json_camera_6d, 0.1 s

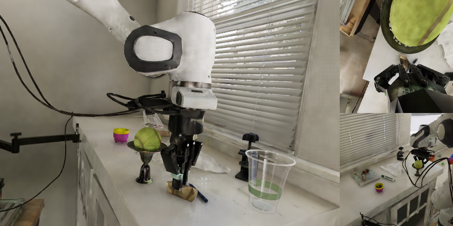R 22 151 499, -9 99 13, 57 -5 82, 17. Camera 241, 9 -99 -13
{"arm": {"position": [0.022, 0.151, 0.499], "rotation": [-0.817, -0.150, 0.557, 0.570, -0.053, 0.820], "gripper": 0.017}}

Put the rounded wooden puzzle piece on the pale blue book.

{"arm": {"position": [0.023, 0.137, 0.497], "rotation": [-0.816, -0.149, 0.558, 0.570, -0.052, 0.820], "gripper": 0.000}}
